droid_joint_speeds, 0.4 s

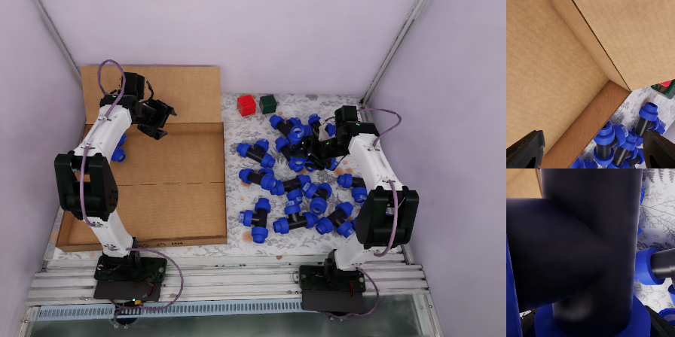R joints 3 92 78 -62 -40 16, 325 -179 191, 14 65 -74, -9 -74 -67, 54. L joints 0 101 85 -46 22 -64, 432 242 181, 45 -37 -81, 71 -41 58, 63. Camera -182 3 989, 50 -5 -87, 3 -100 7

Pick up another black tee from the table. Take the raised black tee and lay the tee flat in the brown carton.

[0.20, -0.02, -0.07, 0.30, -0.28, 0.58, 0.57, -0.20, -0.22, -0.34, 0.48, 0.25, -0.31, 0.33]
